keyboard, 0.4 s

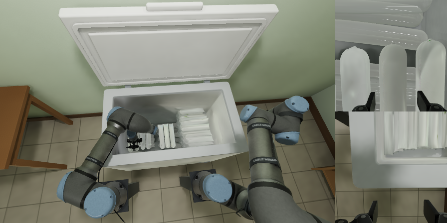R 545 837 262, 0 100 0, -11 0 99, 64. L -236 1550 306, -1 100 -6, -99 -1 -10, 61. Camera 1688, 5 92 39, 100 -5 0

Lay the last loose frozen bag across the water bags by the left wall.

L> r21 w1 z3
